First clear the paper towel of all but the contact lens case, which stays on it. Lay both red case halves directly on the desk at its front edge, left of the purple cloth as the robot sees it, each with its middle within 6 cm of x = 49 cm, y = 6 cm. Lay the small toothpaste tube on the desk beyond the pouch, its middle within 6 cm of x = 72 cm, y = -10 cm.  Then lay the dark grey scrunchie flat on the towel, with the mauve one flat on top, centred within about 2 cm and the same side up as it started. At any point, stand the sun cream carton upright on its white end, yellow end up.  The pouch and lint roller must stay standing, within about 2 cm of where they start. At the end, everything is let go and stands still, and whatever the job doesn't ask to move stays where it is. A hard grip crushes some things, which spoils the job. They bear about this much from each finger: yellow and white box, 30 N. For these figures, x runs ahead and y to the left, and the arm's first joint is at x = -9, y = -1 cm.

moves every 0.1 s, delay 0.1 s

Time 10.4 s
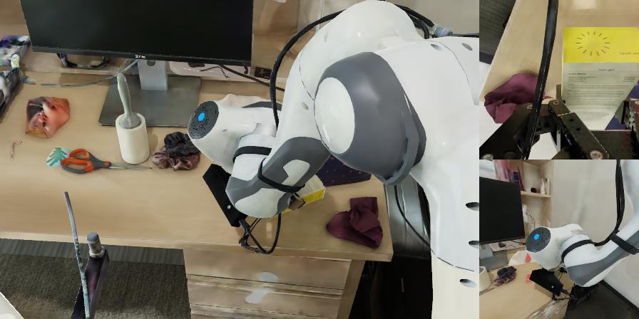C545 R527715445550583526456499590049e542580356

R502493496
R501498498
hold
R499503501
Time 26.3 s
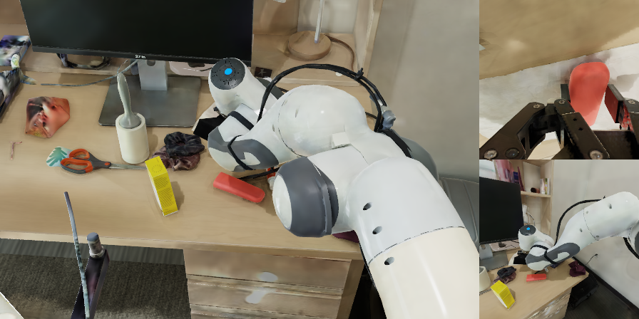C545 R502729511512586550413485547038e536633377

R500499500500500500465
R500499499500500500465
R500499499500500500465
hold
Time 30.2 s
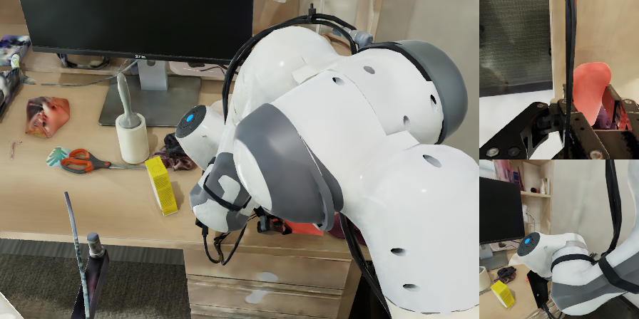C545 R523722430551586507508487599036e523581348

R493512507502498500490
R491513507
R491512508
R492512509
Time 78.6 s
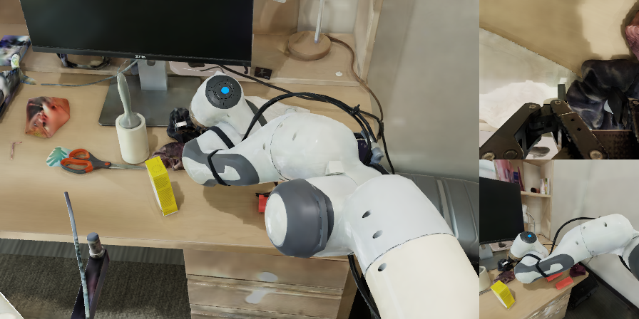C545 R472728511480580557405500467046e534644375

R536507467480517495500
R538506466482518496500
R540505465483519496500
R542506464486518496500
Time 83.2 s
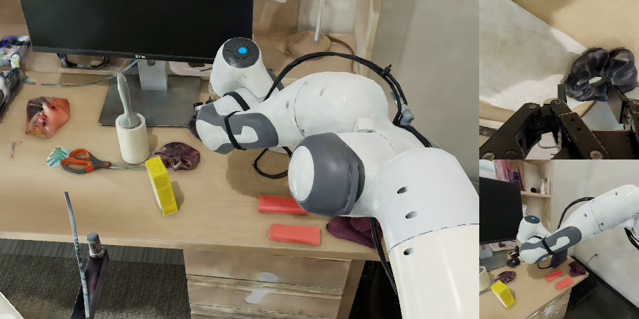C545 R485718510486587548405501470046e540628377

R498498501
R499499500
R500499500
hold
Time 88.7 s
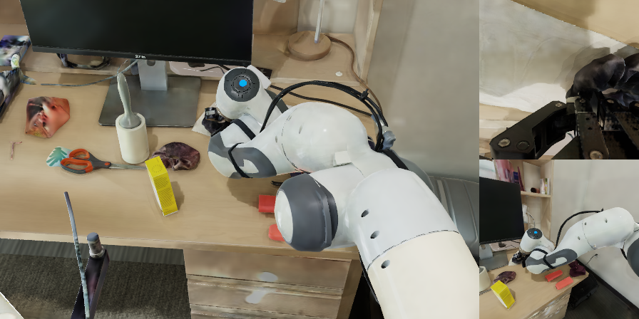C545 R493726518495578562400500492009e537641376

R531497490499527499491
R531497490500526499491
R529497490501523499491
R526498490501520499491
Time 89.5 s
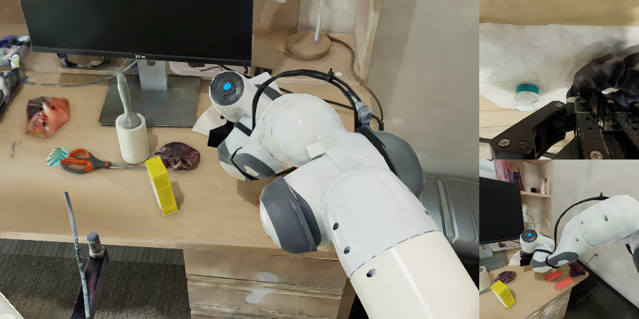C545 R508726516519577561405500530009e531634375

R504507494499503500491
R501507494
R500507495
R499507496
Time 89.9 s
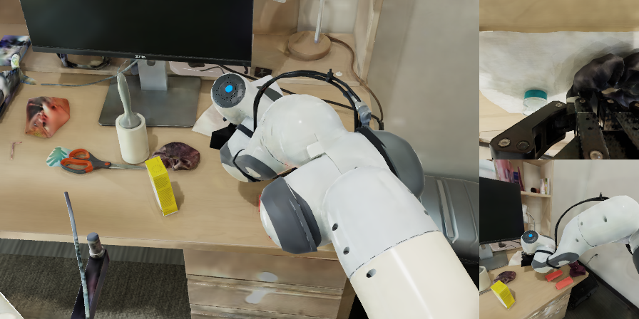C545 R510728516520577560405500532009e531634375

R498506496
R498505497
R498505497
R498505497
R498505497500501500531
R498504497500501500531
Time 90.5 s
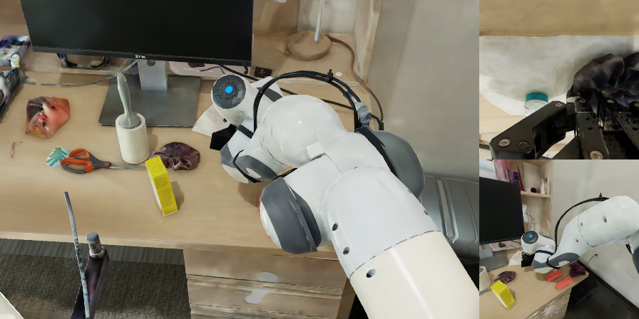C545 R510728515520577560405500532010e531634375

R499502498500501499529
R499501499500500499521
R500500500500500499512
hold
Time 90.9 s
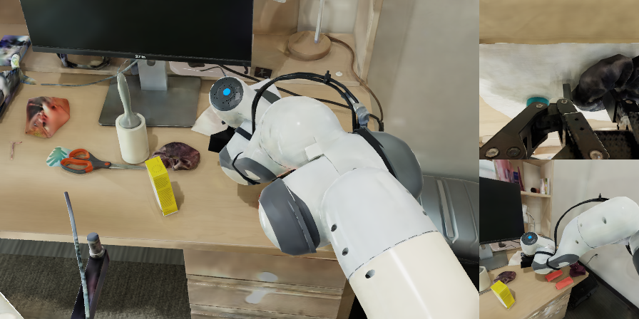C545 R510729515521577560406500533039e531635375

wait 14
R499494498
R498488496
R496481493
R493476489
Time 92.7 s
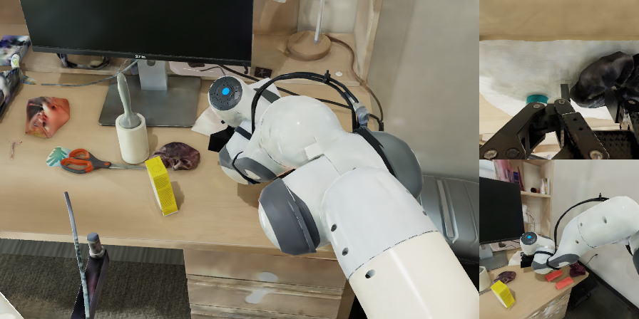C545 R510728515522577560406501533041e531634375

R482471479496495500506
R471469470492490499506
R457472461485478497500
R447476455479467496500
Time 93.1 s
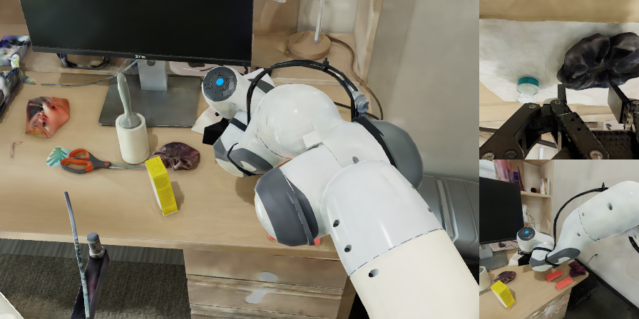C545 R504721514519578560404502528047e530628374

R444483454476459496500
R445487455476455497500
R446492458479453499500
R444496459482453502500
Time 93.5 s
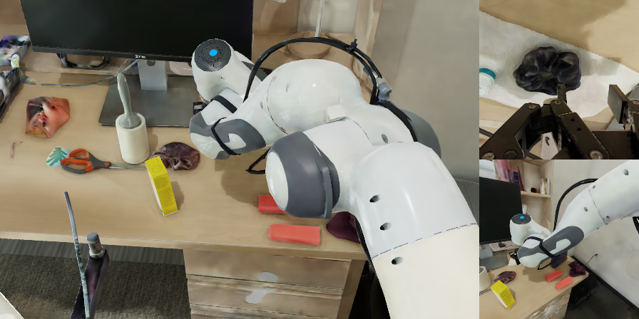C545 R489716504503588547401509491047e534619374

R444501462486457503500
R444504466489462504500
R454511475493472504500
R463517483495480504500
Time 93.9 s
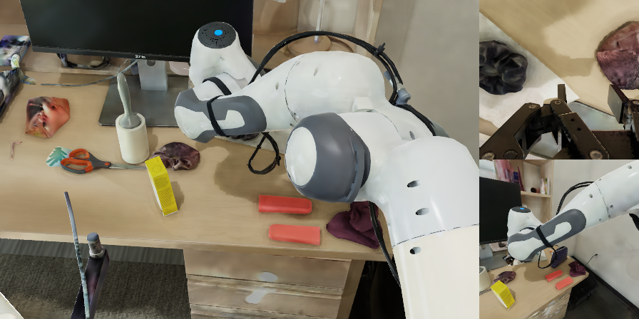C545 R475715495487594532412504452047e538618375

R475518491497488504500
R482515495498492504500
R486509497499495503500
R487503497499496503500
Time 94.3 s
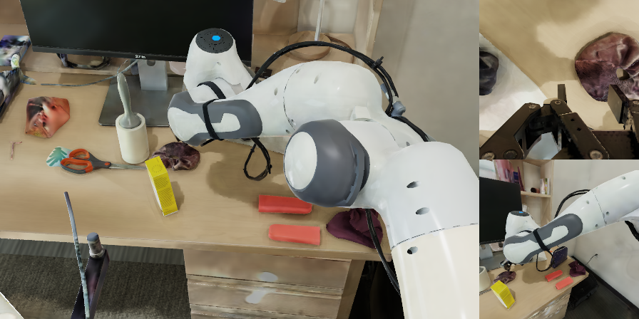C545 R471720493483594528418502443047e538623376

R486500497499497503500
R486498496499497503500
R486499495499497503500
R489500495499497502500
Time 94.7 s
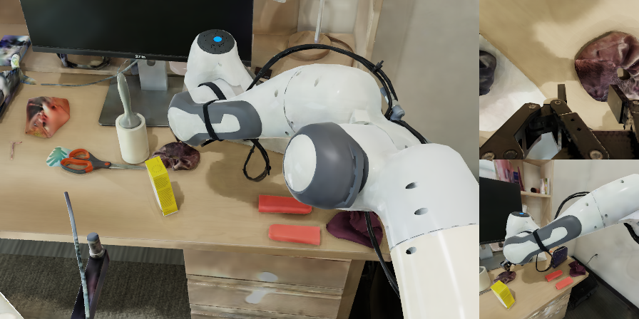C545 R470720493481594528418501442047e538624376

R493501496
R496501498
hold
hold
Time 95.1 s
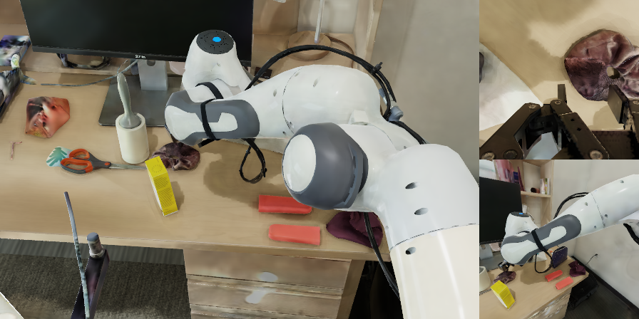C545 R467720492479594526420499440047e537624376

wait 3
R500506500
R499513500
R499517501
R499519502
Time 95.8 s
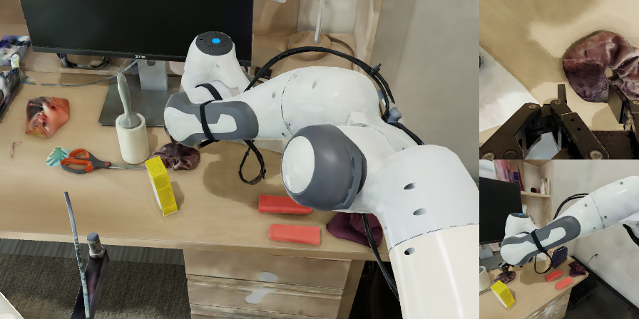C545 R467721491479594526420499440047e537625376

R499516504
R499513505
R499511505
R500510505
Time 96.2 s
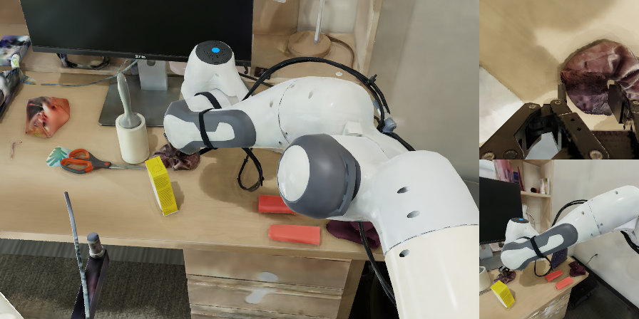C545 R466726491479594525420498440047e536630376

R500509505
R500508505
R501507504
R501506504
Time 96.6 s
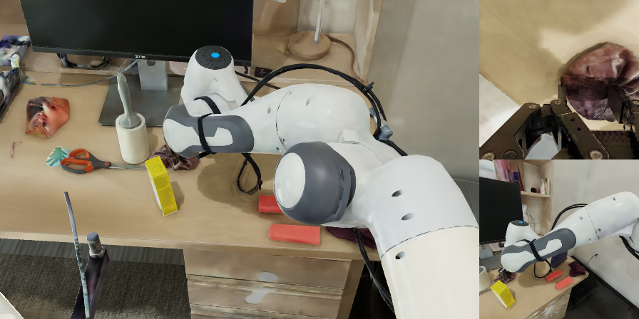C545 R466729492478594526420498440047e535633376

R501505503
R501504503
R501503503
R501501503
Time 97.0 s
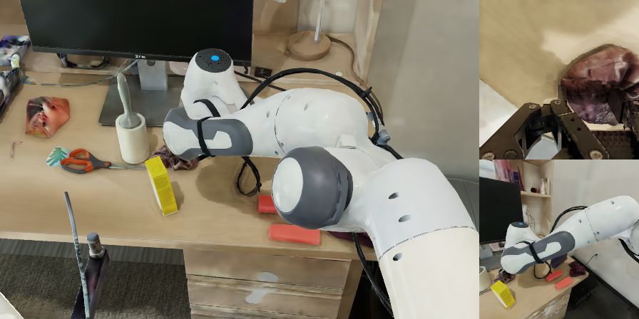C545 R466731492478594526420498440047e535635376

R502500502
R502500502
R502500502501501498460
R502500501501501499460
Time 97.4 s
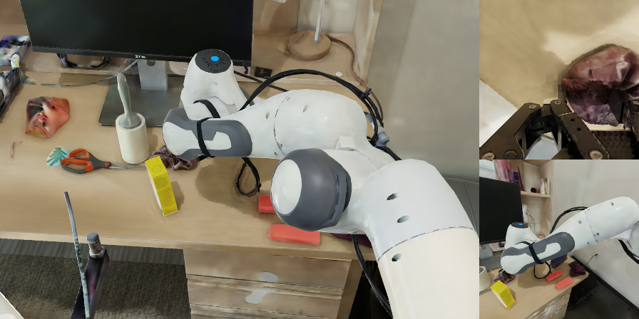C545 R466731493479594526420499440045e534635376

R501500501501501499460
R500500500501501500466
R501499500500501500476
R500500500500501500485
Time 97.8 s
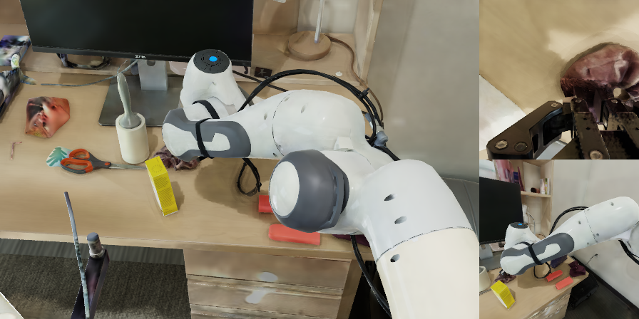C545 R466731493480594527420500440015e534635376

R500500500500501500486
R500500500500501500486
R500500500500501500486
hold
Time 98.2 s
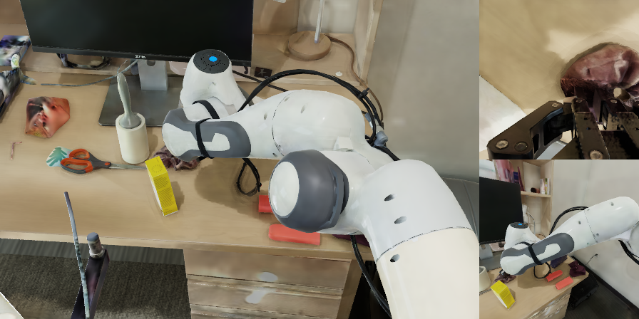C545 R466731493480594527420500440014e534635376

hold
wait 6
R501490499
R502480498
R513467504500504500490
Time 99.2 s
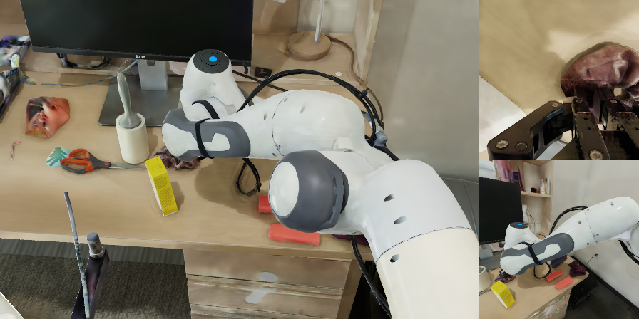C545 R466731493480594527419500441014e534635376

R526457508500508500490
R547458517500519500490
R564464523499529500490
R568476524500534500490
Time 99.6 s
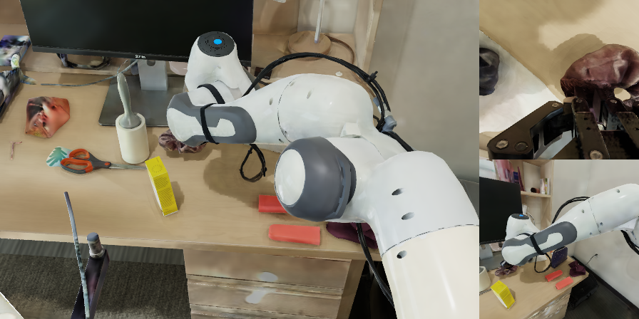C545 R473720499483593532413501451014e536629376

R565485523500535501490
R554492518500530502490
R545496516501527503490
R537498515501521503490
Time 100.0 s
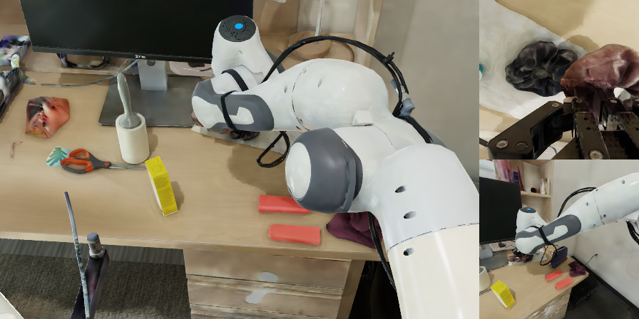C545 R492715507495593537401501483014e539625377

R531499515501518503490
R525501514501513503490
R522504514501510503490
R518509512501507502490
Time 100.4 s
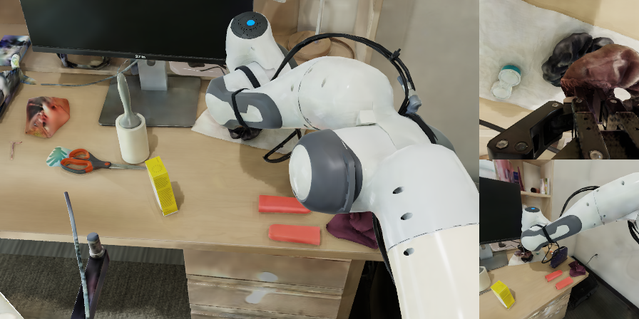C545 R502714512500592540400500501014e541625377

R516513510500505502490
R512516508499503502490
R509517507
R507516505
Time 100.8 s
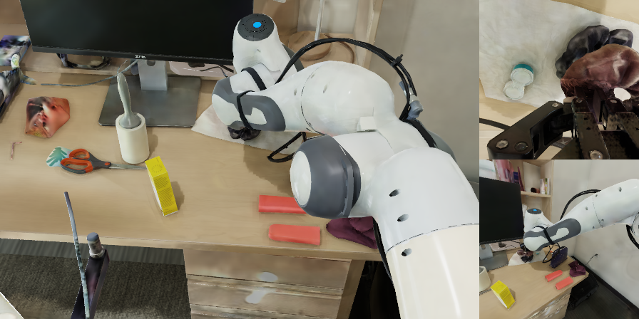C545 R506716514502591541400499506014e541628378

R505515504
R504514502
R503513502
R502511501
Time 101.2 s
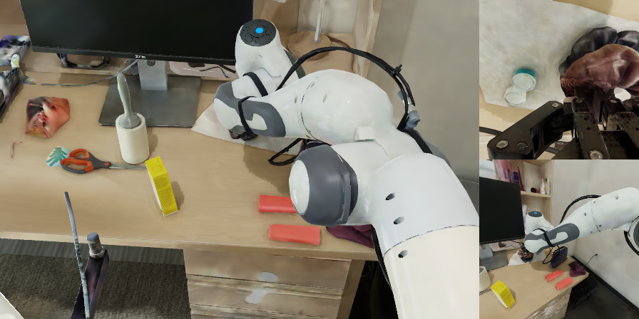C545 R507719515502591541400499507014e541633378

R502510500
R501509500
R501509499
R501508500
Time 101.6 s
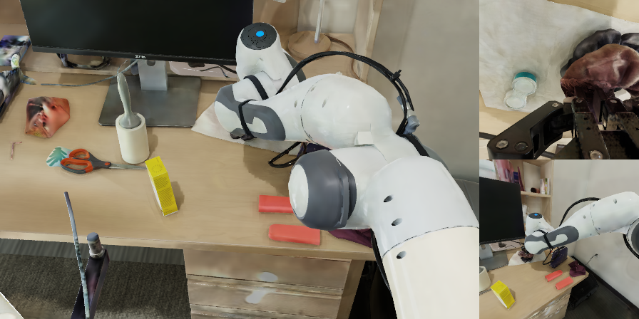C545 R508721515502591541400499507014e541635378

R501507499
R501505499
R501505499
R501504499
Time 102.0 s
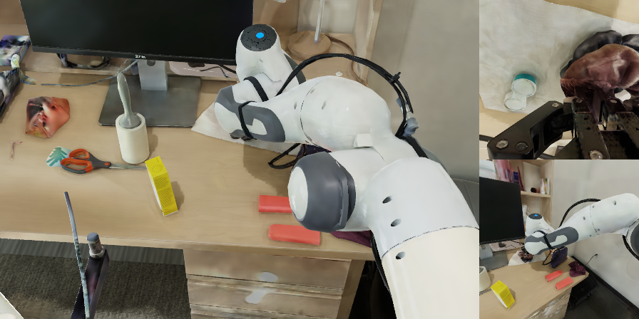C545 R508721515502591541400499507014e541636378

R501505499
R500504499499498501532
R500503500499498501532
R500502500500499501531
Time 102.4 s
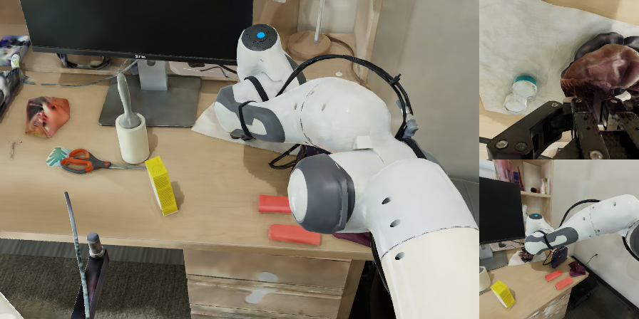C545 R508722515501592540400499507019e541637378

R500500500500500501522
R501500500500500501514
R501499500500500500505
hold
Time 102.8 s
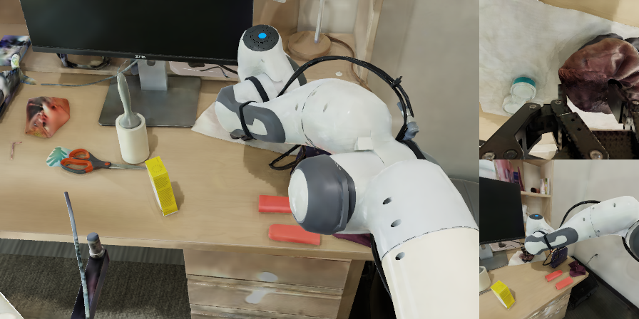C545 R508722515500592540400498506046e541637378

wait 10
R500493498
R500486496
R500476491
R501469487
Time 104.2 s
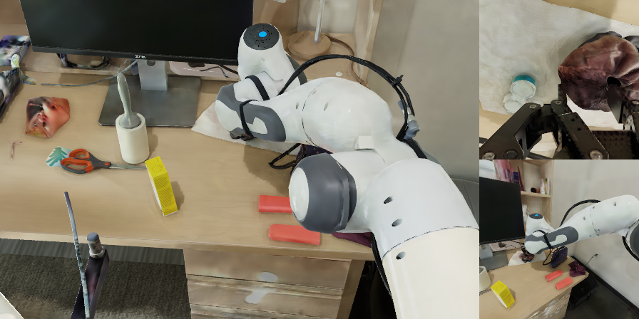C545 R507721515500592540400498506046e542635378

R504455473499500500500
R508445460497500501500
R511438443495499501500
R513434429493499502500
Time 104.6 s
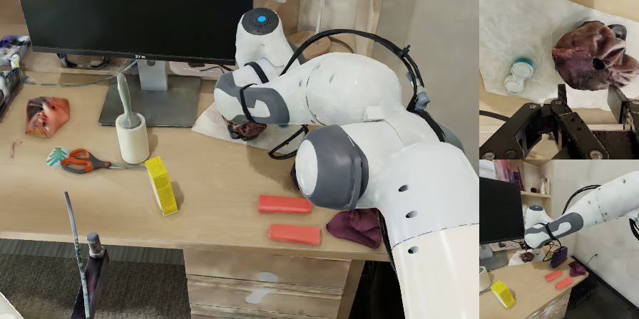C545 R506709512499591541400497504046e543620376

R514441425493499501500
R514451424493499501500
R512466434495500501500
R510476446496500502500
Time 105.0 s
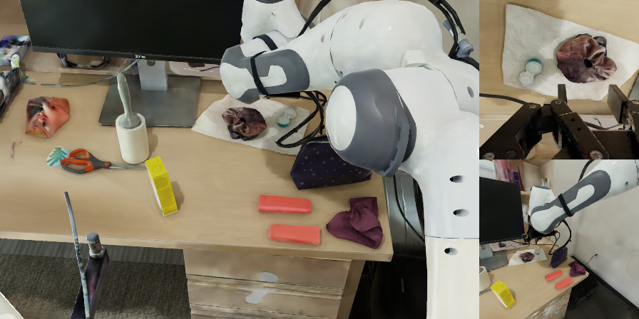C545 R508691498497593536400497501046e549596369

R508487462497501502500
R506495475498502502500
R505499485
R503501491500502503500
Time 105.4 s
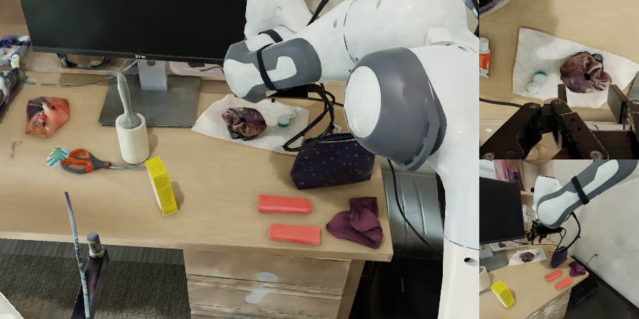C545 R509686488498594533400498500046e551585363

R502501494500502503500
R502499496501502503500
R502498496
R501497497
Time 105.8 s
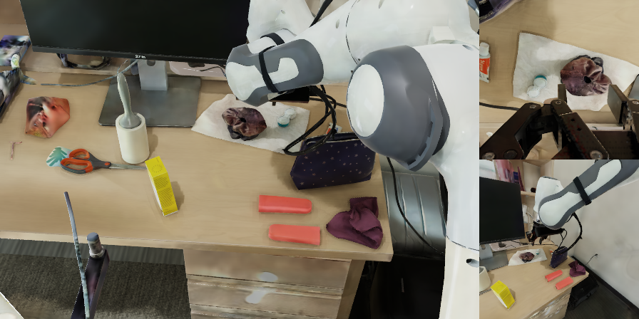C545 R510687487497594533400496501046e551584362

R500498498
hold
hold
hold
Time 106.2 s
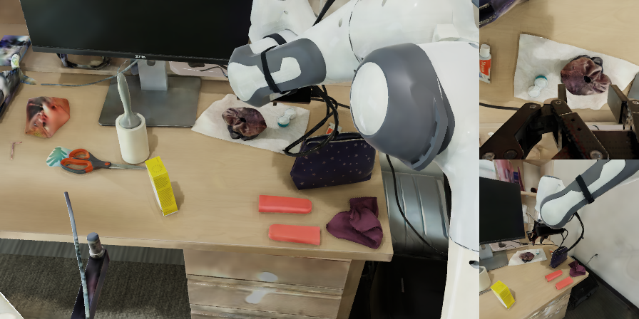C545 R510686486496594534400495502046e552583361

hold
hold
hold
hold
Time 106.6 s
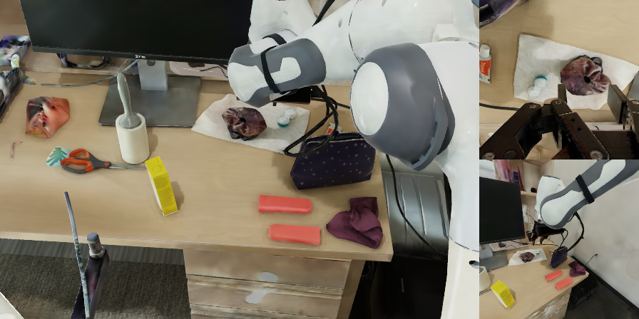C545 R510686486496594534400495502046e552583361

hold
hold
hold
hold
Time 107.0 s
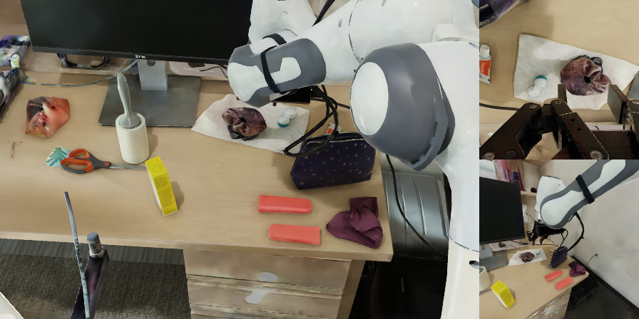C545 R510686486496594534400495502046e552583361

hold
hold
hold
hold
